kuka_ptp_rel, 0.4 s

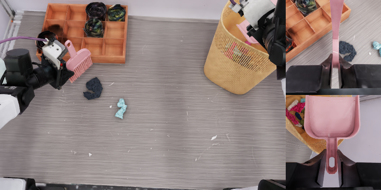R joints 2 91 108 -56 18 -50, 407 -370 361, 76 -28 -59, 35 -59 73, 25. L joints 0 87 48 5 31 19, 403 223 128, 70 -53 -48, -59 -80 1, 10. Camera 4 -33 863, 40 1 -92, 5 -100 2

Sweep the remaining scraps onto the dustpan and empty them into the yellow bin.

R: PTP_REL {A1 -6.13, A2 -0.51, A3 4.27, A4 2.26, A5 -15.47, A6 21.77}
R: GRIP(0.0)
L: PTP_REL {A1 0.18, A2 0.39, A3 -0.23, A4 1.45, A5 -0.76, A6 -0.16}
L: GRIP(0.0)
